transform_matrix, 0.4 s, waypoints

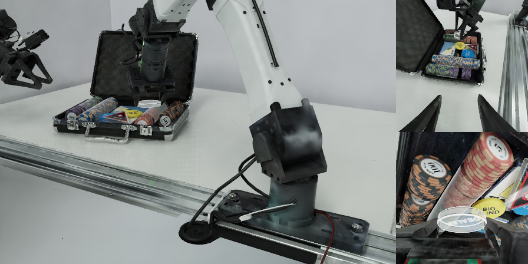R 304 51 69, 35 38 -86, -72 69 1, 59. L 187 293 113, 34 -75 -57, -91 -42 0, 62. Camera -497 -514 318, 84 44 -32, 47 -88 1
right matrix: -0.599 -0.721 0.349 0.304 -0.614 0.693 0.379 0.051 -0.515 0.012 -0.857 0.069; gripper: 0.059
left matrix: 0.235 -0.909 0.343 0.187 -0.521 -0.416 -0.745 0.293 0.821 -0.003 -0.572 0.113; gripper: 0.062

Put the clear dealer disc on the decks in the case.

right matrix: -0.524 -0.770 0.365 0.328 -0.628 0.639 0.444 0.112 -0.575 0.004 -0.818 0.081; gripper: 0.054
left matrix: 0.231 -0.911 0.343 0.187 -0.519 -0.413 -0.748 0.293 0.823 -0.006 -0.568 0.114
